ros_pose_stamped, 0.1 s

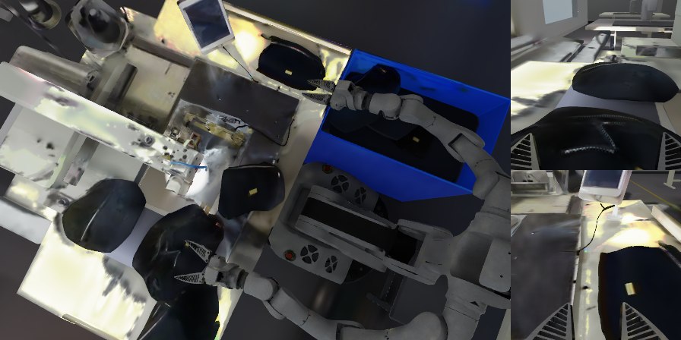R 655 -408 69, 89 0 -45, 0 -100 0, 47. L 807 395 108, 92 15 -37, 17 -99 1, 119. Camera 617 174 1462, 7 -14 -99, -91 -42 0
right_pose: {position: {x: 0.6553, y: -0.4082, z: 0.0688}, orientation: {x: 0.853, y: 0.001, z: 0.522, w: 0.002}}
right_gripper: {position: 0.0468}
left_pose: {position: {x: 0.8071, y: 0.3949, z: 0.1081}, orientation: {x: -0.825, y: -0.072, z: -0.559, w: 0.044}}
left_gripper: {position: 0.1185}

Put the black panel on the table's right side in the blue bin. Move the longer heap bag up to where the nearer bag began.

right_pose: {position: {x: 0.6607, y: -0.4085, z: 0.0662}, orientation: {x: 0.854, y: 0.001, z: 0.521, w: 0.002}}
right_gripper: {position: 0.0481}
left_pose: {position: {x: 0.8119, y: 0.3957, z: 0.1076}, orientation: {x: -0.825, y: -0.072, z: -0.559, w: 0.045}}
left_gripper: {position: 0.1197}
